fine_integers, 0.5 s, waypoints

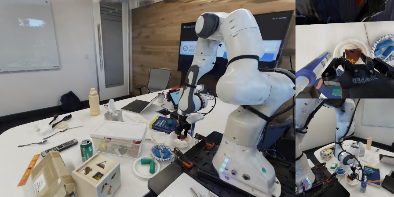R 343 -176 75, -6 3 -100, 13 99 2, 63. Camera -93 579 633, 68 -65 -33, -68 -73 4
34305,-17642,7465,-2063,-30689,-346,6290

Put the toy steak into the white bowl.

34452,-17778,4065,-3480,-30715,-242,2252
